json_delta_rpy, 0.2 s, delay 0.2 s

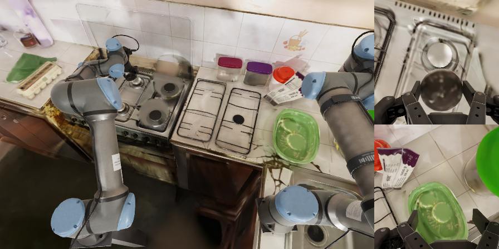R 379 -622 316, 23 -27 -94, -76 -65 0, 87. L 886 320 20, 27 -2 -96, -7 -100 0, 70. Camera -139 -22 956, 55 -1 -83, -5 -100 -2

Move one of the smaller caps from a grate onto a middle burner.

{"right": {"grip": 1.00}, "left": {"position": {"x": 27.9, "y": -1.2, "z": -24.6}, "grip": 0.66}}
